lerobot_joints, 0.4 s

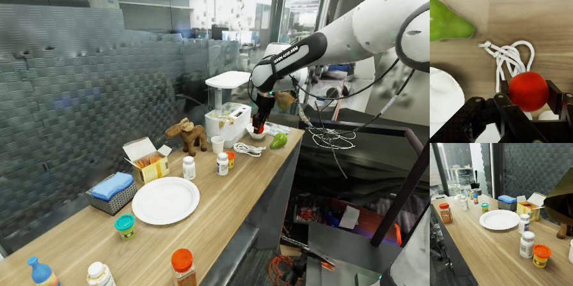R joints -24 10 -17 -113 4 131 -35, 488 -399 129, 13 -8 -99, 15 99 -6, 40. Camera 301 429 530, 37 -79 -49, -90 -43 0
{"j1.pos": -23.6, "j2.pos": 9.9, "j3.pos": -16.5, "j4.pos": -112.7, "j5.pos": 4.5, "j6.pos": 131.0, "j7.pos": -34.5, "grip.pos": 49}

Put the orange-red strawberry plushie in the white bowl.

{"j1.pos": -29.4, "j2.pos": 20.6, "j3.pos": -16.9, "j4.pos": -99.8, "j5.pos": 9.6, "j6.pos": 129.3, "j7.pos": -42.6, "grip.pos": 1}
